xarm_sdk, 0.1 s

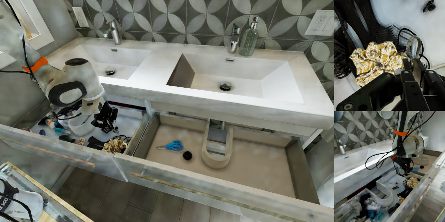R 415 9 -143, -1 -2 -100, 98 -21 0, 11. Camera 125 -499 450, 60 37 -71, 48 -88 -6
arm.set_servo_cartesian([415.0, 9.4, -142.7, -179.8, 1.5, 77.9])
arm.set_gripper_position(108)

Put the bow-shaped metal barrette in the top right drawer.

arm.set_servo_cartesian([422.5, -67.6, -124.4, -180.1, 0.4, 78.9])
arm.set_gripper_position(0)
